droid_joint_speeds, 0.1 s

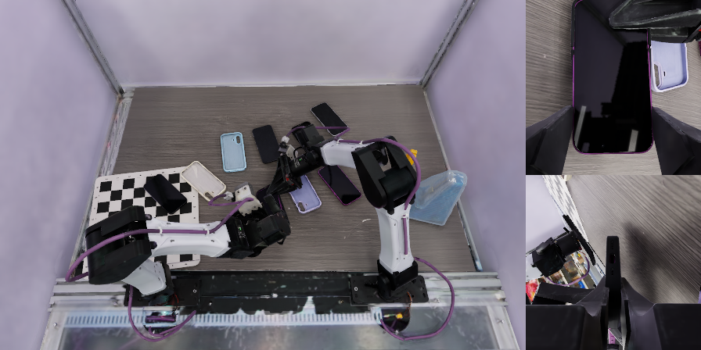R joints 26 122 72 -20 -56 35, 285 4 43, -19 84 -51, -7 -53 -84, 10. L joints -72 87 42 -12 -43 -85, 191 8 64, 77 -17 -61, 21 -85 49, 72. Camera -162 16 953, 48 1 -87, -1 -100 -2

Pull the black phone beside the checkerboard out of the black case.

[-0.01, 0.03, 0.04, -0.04, 0.00, -0.04, 0.61, 0.00, 0.04, 0.02, 0.07, -0.07, -0.07, 0.36]
